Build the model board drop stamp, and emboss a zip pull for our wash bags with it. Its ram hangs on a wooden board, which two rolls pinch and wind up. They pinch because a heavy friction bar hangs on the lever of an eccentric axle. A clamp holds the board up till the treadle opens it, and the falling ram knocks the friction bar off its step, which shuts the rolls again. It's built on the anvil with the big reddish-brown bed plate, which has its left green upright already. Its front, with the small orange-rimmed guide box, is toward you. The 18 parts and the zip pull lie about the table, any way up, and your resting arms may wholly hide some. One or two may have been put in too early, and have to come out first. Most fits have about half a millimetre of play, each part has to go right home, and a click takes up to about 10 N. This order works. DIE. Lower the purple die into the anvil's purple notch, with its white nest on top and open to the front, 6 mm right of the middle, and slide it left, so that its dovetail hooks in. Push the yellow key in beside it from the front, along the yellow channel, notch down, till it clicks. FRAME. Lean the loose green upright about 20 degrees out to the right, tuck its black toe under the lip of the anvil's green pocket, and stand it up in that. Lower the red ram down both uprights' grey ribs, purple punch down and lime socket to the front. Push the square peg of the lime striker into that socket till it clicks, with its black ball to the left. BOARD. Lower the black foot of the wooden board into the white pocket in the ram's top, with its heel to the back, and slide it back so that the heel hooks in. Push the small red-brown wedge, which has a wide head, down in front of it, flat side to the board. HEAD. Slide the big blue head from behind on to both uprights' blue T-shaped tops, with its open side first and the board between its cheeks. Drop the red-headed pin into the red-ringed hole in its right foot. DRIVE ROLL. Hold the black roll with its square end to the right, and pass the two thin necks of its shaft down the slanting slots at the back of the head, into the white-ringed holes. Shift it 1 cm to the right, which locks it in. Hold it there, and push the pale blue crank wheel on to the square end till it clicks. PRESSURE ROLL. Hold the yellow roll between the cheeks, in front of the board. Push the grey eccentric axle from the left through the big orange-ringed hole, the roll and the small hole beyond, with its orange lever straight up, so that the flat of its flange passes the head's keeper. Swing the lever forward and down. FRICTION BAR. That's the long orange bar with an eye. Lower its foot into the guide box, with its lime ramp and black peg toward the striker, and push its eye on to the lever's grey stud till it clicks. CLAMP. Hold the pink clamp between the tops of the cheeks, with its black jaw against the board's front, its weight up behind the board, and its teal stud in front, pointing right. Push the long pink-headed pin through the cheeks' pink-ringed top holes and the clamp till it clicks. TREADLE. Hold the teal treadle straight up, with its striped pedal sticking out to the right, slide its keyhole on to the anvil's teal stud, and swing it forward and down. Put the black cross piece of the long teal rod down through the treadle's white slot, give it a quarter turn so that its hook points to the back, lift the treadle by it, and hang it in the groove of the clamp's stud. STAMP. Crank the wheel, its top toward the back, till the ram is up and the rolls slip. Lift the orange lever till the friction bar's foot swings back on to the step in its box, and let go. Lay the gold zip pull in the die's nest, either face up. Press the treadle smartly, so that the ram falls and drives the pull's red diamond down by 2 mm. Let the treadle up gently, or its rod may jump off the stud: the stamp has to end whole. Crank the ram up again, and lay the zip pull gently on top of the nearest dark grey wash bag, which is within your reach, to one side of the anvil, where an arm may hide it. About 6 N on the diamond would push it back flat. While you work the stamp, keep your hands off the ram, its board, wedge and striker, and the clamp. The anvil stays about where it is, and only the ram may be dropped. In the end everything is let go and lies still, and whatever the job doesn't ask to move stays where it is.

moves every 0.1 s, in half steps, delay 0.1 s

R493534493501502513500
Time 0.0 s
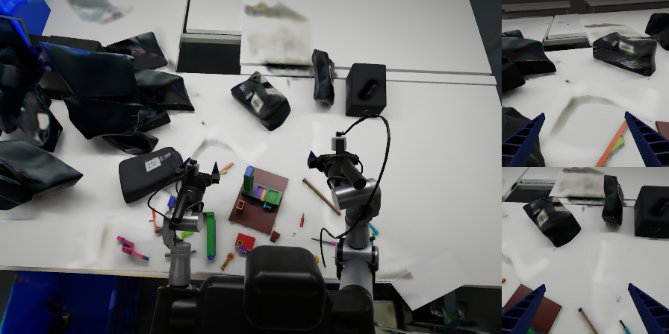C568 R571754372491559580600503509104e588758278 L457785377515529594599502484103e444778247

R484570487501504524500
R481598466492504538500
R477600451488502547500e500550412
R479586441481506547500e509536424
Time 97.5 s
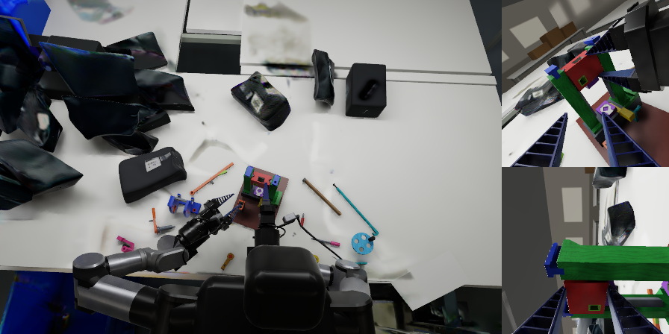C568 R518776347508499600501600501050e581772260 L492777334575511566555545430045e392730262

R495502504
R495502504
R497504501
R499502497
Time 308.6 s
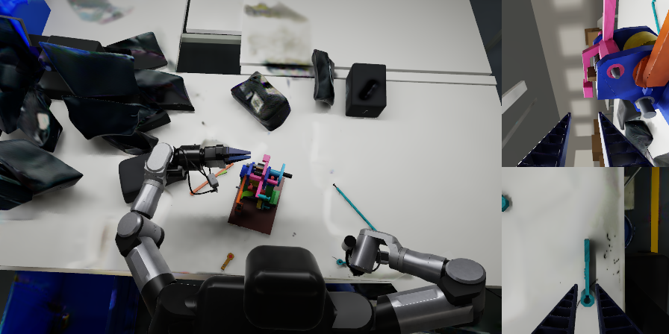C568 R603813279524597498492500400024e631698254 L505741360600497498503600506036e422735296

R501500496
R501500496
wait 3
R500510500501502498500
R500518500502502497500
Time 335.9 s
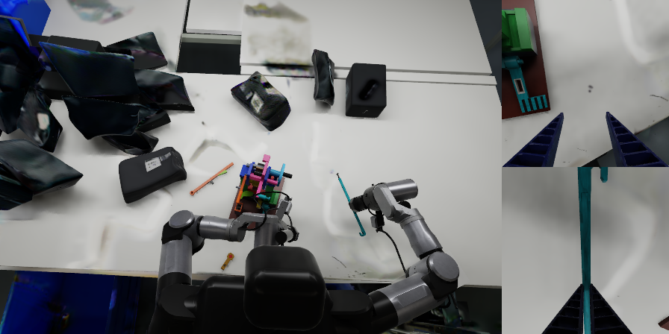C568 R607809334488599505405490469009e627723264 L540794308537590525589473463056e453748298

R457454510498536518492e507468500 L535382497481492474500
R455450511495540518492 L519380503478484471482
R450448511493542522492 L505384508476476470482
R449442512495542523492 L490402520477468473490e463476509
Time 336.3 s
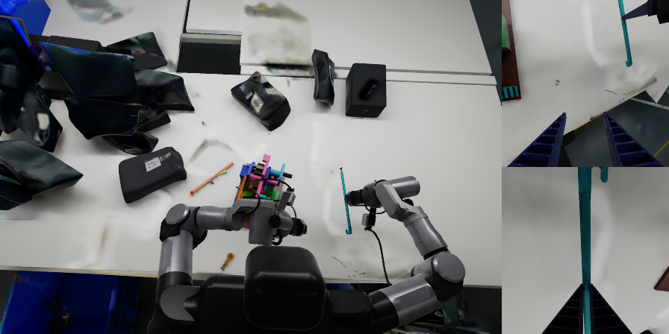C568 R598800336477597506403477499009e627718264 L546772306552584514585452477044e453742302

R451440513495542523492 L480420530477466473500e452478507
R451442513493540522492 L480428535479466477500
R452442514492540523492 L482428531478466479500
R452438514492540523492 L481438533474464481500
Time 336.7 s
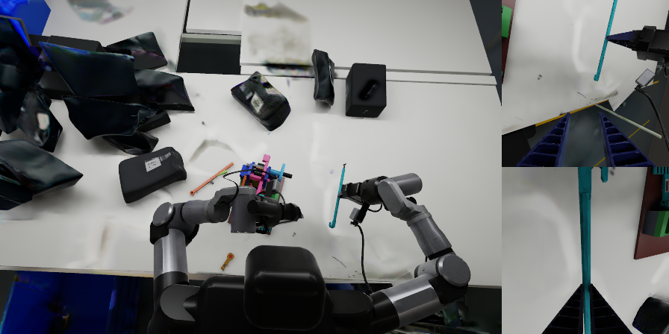C568 R588789338463592510413462530009e628715263 L542755311563576515576436507039e446738303

R454438515490540522492 L481448540472462481500e473486501
R452436514489538524492 L483452541470462483500e475482502
R454434515491538525492e502470497 L484448542470462483500
R457432515488540526492e503470495 L487446542470464483500
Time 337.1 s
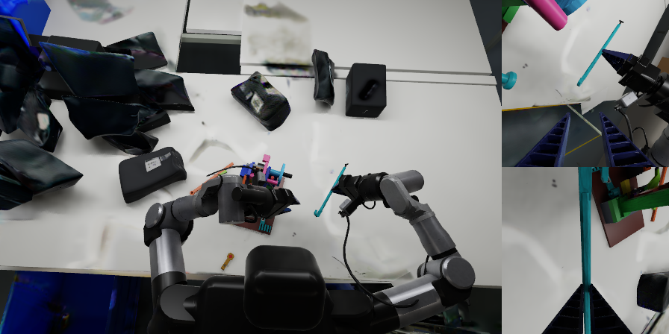C568 R578776341451586516434452558009e629712262 L539744318568571517561432540039e442736303

R458436513486538525492 L486446543470464483500
R458434513487536527492 L486446543470462483500
R457430515487536527492 L486446543469462485500e488472507
R461430515485536526492 L486446543469464485500e486468507
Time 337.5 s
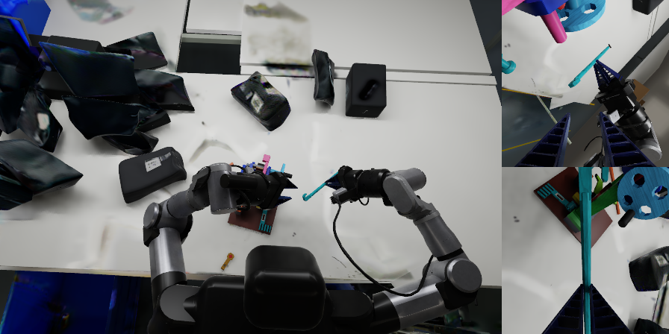C568 R570763344440577522464450579009e629707261 L537734326571567520538439569039e441733304

R460428514486536529492 L485444545470464483500
R466434511488530526492 L487452539474468485500
R470442506489524521492 L490458534479472489500
R475456505493516514492 L493472526486480493500
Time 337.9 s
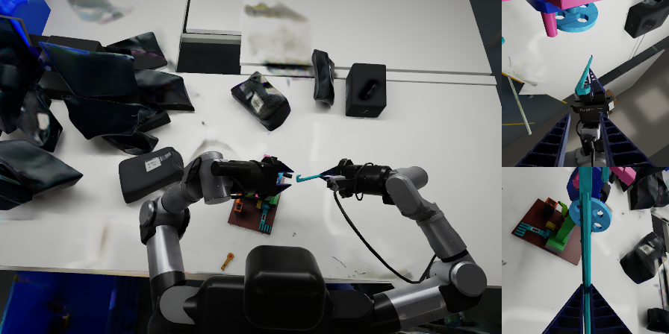C568 R562750346433568530495455589009e629704260 L534723334573564524513452587039e440728306

R482468502496510509492 L494480520491486496500
R490484501498506506492 L495490511494492498500e490484501
R497492501 L497496505e488488500
hold
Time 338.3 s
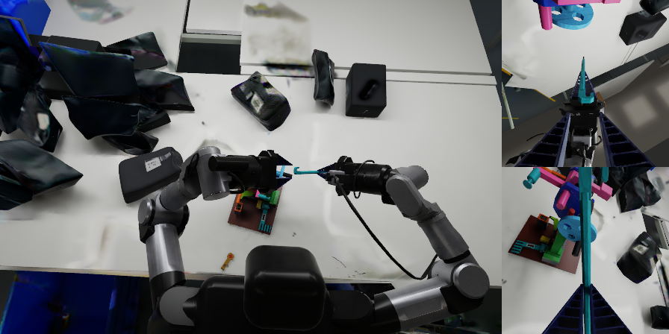C568 R559745347431564533504458591009e629702260 L533720337573564526504458591039e439725306

hold
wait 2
L507504504502500501500
L514506507502502504500
L521512509
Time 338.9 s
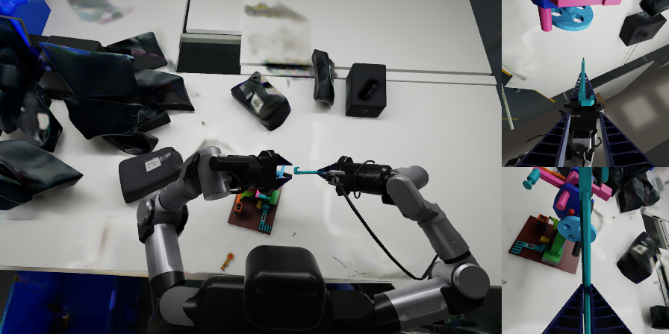C568 R559744347431564533504458591009e630702260 L534721338572564526505458590039e439724306

L521514509
L517516506
L513512506
L511512505
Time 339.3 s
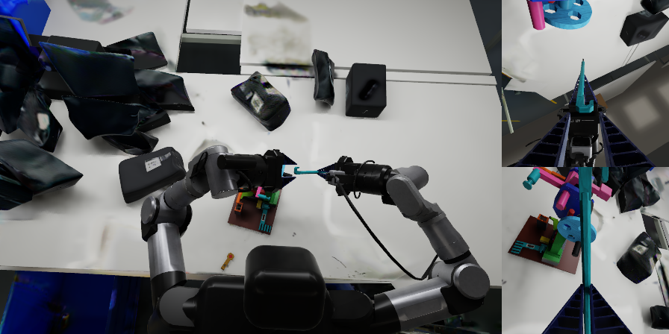C568 R559744347431564533504458591009e630702260 L538723339572565526506457590039e442724307

L509510504
L509510504
L511510505
L509512504
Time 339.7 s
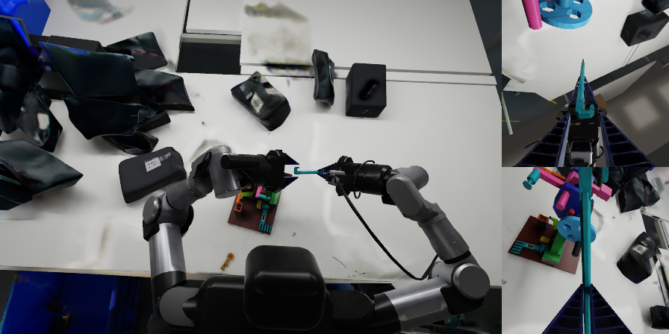C568 R559744347431564533504458591009e630702260 L540724340572565526506457590039e443725307

L505508503500500500461
L501504503500500500461
L501500503500500500475
L502500501500500500478
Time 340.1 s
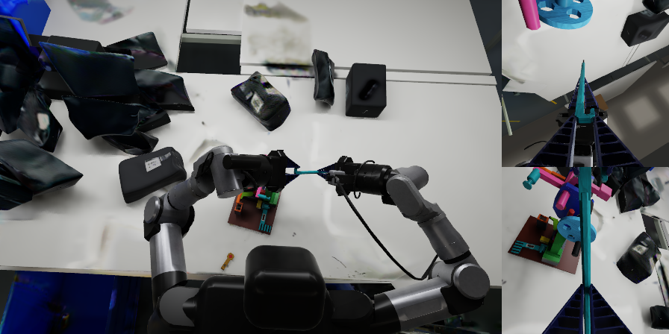C568 R559744347431564533504458591009e630702260 L540726340572565526506457590023e444726307

L502502501500498500478
L500502500500498500478
L500500500
hold
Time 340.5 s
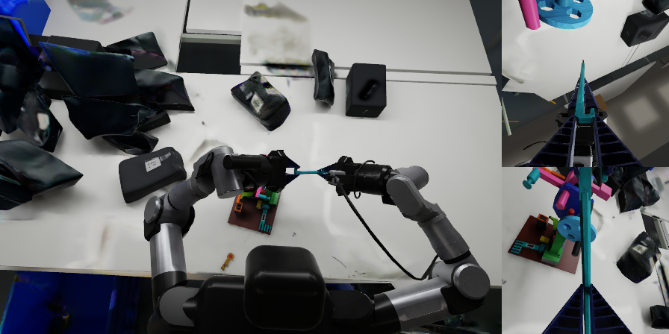C568 R559744347431564533504458590009e630702260 L541726340572565526505457590023e444726307

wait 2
R498500499500500500517
R498500499500500500517
R500500500500500500513
hold
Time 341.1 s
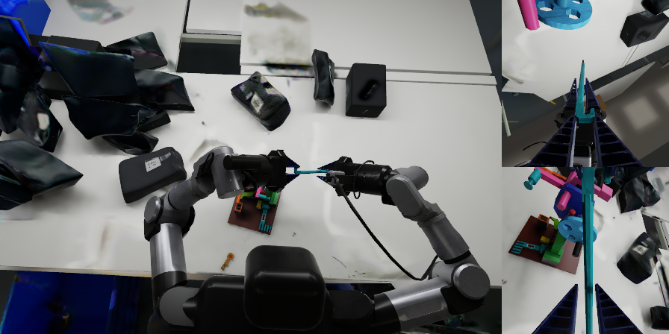C568 R559745346431564533504458591024e630702260 L541726340571565527505457590023e444726307

hold
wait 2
R508492498
R516486494
R526492486493504500500 L501508496504506505490
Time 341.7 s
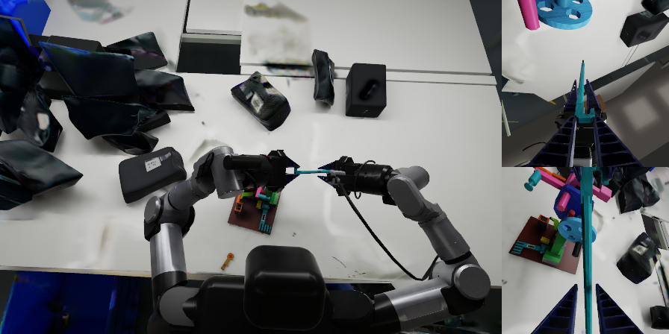C568 R560743346431564533504458590024e630701259 L541726340571565527505457590023e444726307

R530502479484510502500 L503514492507512512490
R529516466470520506500 L503520485511520519490
R525530454459526512500 L501522479515528524490
R511546462457526515500 L498524477516530527490
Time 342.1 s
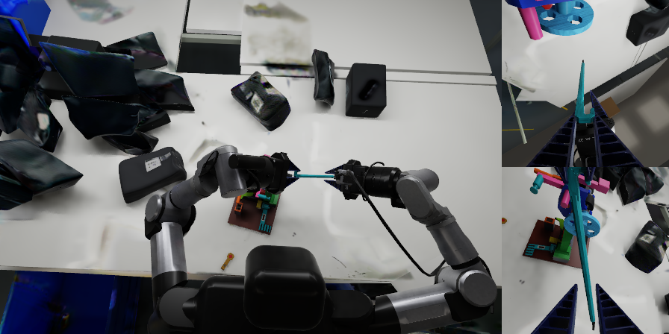C568 R565744341431566530515472595024e630698256 L541729338567570523520453586023e445723308

R497558472457528518500 L495524478517530528490
R491556480458528520500 L494524477519530526490
R496552483459530519500 L494524477517530525490
R501550477457528518500 L494524477515530524490e501460503
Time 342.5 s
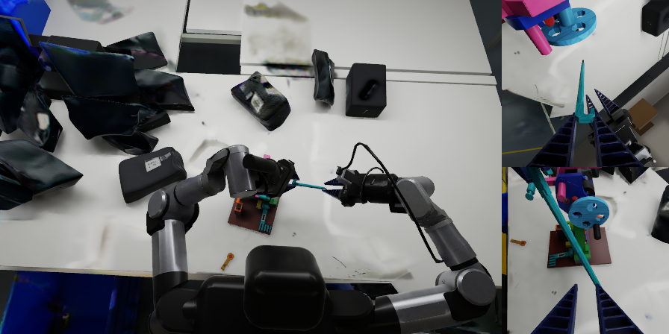C568 R565754336428565525536505593024e631700255 L539734333557580519548449572023e448718309

R505550467456526517500 L495520475514530523490e498456503
R502554461454526515500 L491518480515530521490
R497556460454524515500 L491518477515530521490
R493560455453524517500 L488518478513530520490
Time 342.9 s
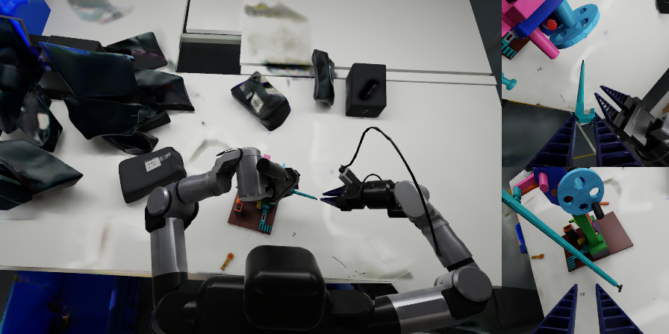C568 R565763329424563519551538578024e631703255 L538739328547587516570452553023e449711309

R494560451451524516500 L488516478513530520490e500464500
R493560448452522514500 L484516480511528519490e494458498
R489558447452522514500 L479516484513528520490
R478562453451522516500 L480516480511528519490
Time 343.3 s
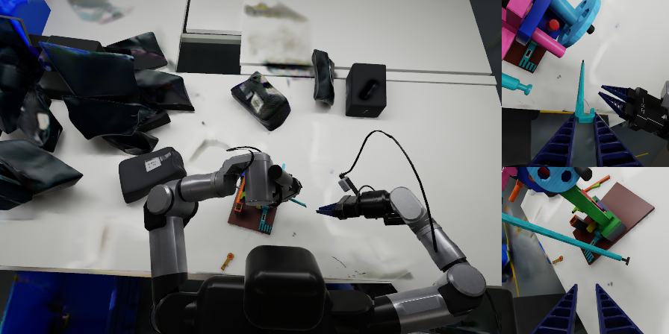C568 R563774320420559512556566550024e631708255 L535743323537592514586460532023e450706309

R467566459451522516500 L479516477511530519490
R456562476452522514500 L478516476510530518490e496464495
R450554489454522515500 L475518476509530520490e494456494
R444546497454522515500 L470516483510530521490
